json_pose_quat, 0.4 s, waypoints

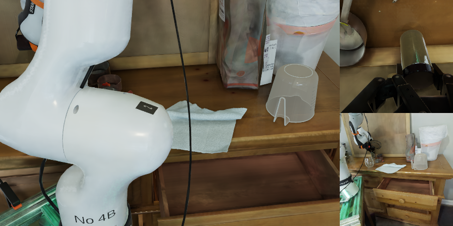R 245 605 82, 24 38 -89, -81 58 3, 44. Camera -187 -390 604, 54 60 -58, 74 -67 0
{"arm": {"position": [0.245, 0.605, 0.082], "rotation": [0.198, -0.441, 0.868, 0.117], "gripper": 0.044}}

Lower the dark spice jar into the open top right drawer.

{"arm": {"position": [0.235, 0.560, 0.180], "rotation": [0.178, -0.445, 0.872, 0.097], "gripper": 0.004}}
